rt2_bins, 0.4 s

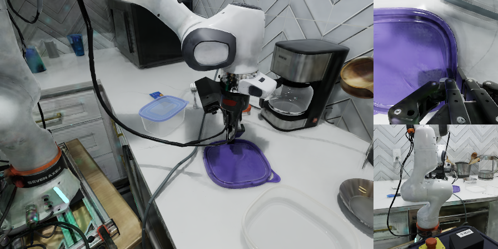R 446 -336 17, 1 -1 -100, 59 81 0, 11. Camera 39 -600 398, 55 61 -57, 74 -67 -2

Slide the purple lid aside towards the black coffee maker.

0 148 133 128 129 128 169 255
